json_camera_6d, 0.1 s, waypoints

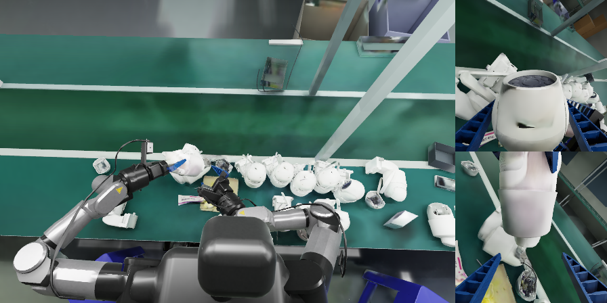R -80 103 1064, -52 -54 67, 49 -82 -28, 86. L -206 43 1030, 63 -32 71, 72 -10 -69, 90. Camera 1243, 0 -42 -91
{"right": {"position": [-0.080, 0.103, 1.064], "rotation": [-0.700, -0.182, -0.691, 0.492, -0.824, -0.280], "gripper": 0.086}, "left": {"position": [-0.206, 0.043, 1.030], "rotation": [-0.290, -0.943, -0.165, 0.717, -0.100, -0.689], "gripper": 0.090}}

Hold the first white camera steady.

{"right": {"position": [-0.079, 0.102, 1.065], "rotation": [-0.701, -0.184, -0.689, 0.493, -0.824, -0.281], "gripper": 0.085}, "left": {"position": [-0.205, 0.038, 1.025], "rotation": [-0.291, -0.941, -0.176, 0.715, -0.091, -0.693], "gripper": 0.049}}
